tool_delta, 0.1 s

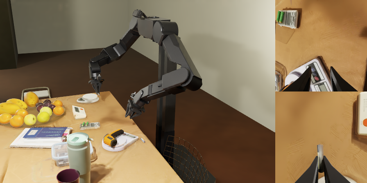R -279 714 1925, 14 89 -43, -93 -3 -38, 9. L -52 724 1559, -56 82 11, 79 49 36, 31. Base. Camera 817, 0 34 94, 100 0 0

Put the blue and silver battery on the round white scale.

R461511489501500501494 L459511483483502492501 B500500500
